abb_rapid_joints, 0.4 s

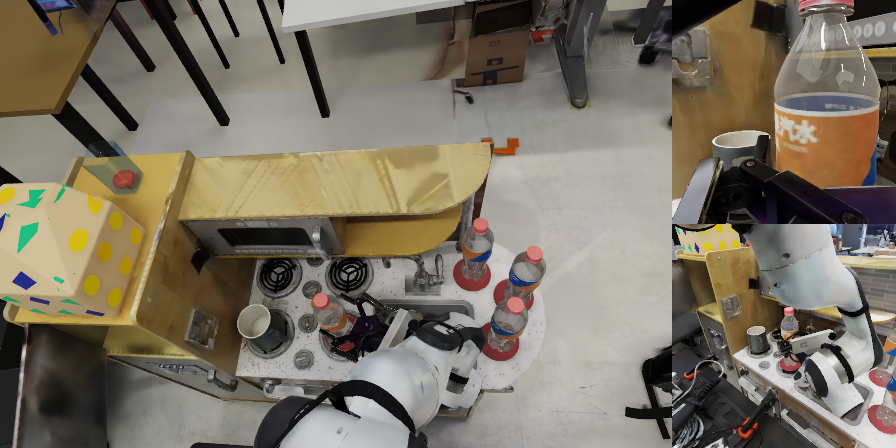R joints -16 67 -7 -95 99 81 18, 617 40 176, 41 91 9, 91 -41 0, 84. Camera 308 -202 1141, 47 22 -85, 11 -97 -19
MoveAbsJ [-15.9,67.5,-7.5,-94.9,98.6,81.5,18.1], vmax, fine, tool0;
g_MoveTo 84.4;

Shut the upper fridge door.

MoveAbsJ [-19.0,68.2,-9.5,-94.5,95.7,78.4,18.0], vmax, fine, tool0;
g_MoveTo 84.0;
